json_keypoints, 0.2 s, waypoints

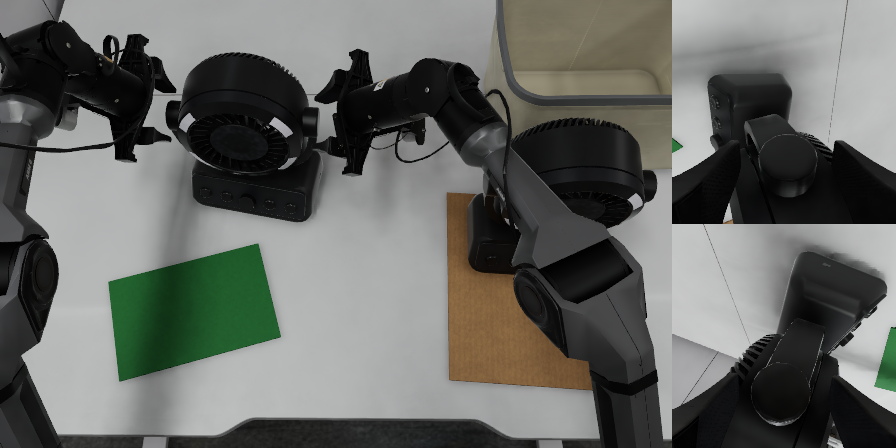R 502 39 183, 31 63 -71, -93 5 -36, 64. L 513 268 189, 35 -28 -89, 92 -6 38, 65. Camera 0 3 854, 45 2 -89, 2 -100 -2
{"right": {"points": [464.6, -36.6, 268.3, 541.0, 36.6, 197.7, 462.3, 41.1, 167.6]}, "left": {"points": [470.9, 301.2, 296.8, 552.1, 265.4, 205.6, 473.9, 270.9, 173.2]}}

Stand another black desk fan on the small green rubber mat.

{"right": {"points": [469.0, -29.9, 264.5, 545.5, 43.2, 194.1, 467.3, 47.7, 163.8]}, "left": {"points": [475.5, 294.1, 288.3, 557.3, 260.0, 197.1, 479.8, 264.6, 164.7]}}
